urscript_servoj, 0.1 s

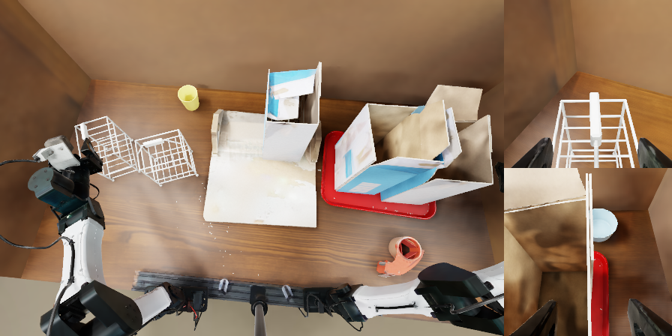R joints -60 116 132 -69 -38 -42, 333 -609 350, 78 -7 -62, -9 -100 0, 46. L joints 37 89 57 17 15 6, 420 497 282, 92 33 -23, 34 -94 0, 54. Camera 140 9 924, 32 0 -95, 0 -100 0
servoj([-1.0516, 2.0222, 2.2972, -1.2004, -0.6671, -0.7289]) # right
rq_move(132) # right
servoj([0.6498, 1.5586, 1.0033, 0.3000, 0.2627, 0.1005]) # left
rq_move(109) # left

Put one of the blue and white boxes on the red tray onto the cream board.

servoj([-1.0527, 2.0248, 2.2800, -1.1965, -0.6721, -0.7354]) # right
rq_move(107) # left
